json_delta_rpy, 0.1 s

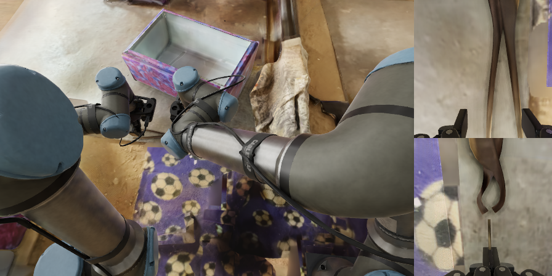R 472 74 49, -1 -12 -99, 100 -2 0, 2. L 486 335 44, 5 0 -100, -100 3 -5, 60. Camera 73 3 806, 44 8 -89, 9 -100 -4

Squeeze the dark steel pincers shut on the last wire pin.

{"right": {"position": {"x": 7.1, "y": 8.7, "z": 25.2}, "rotation": {"roll": 0.7, "pitch": -0.3, "yaw": -1.3}, "grip": 0.00}, "left": {"position": {"x": 0.1, "y": 0.0, "z": 0.4}}}
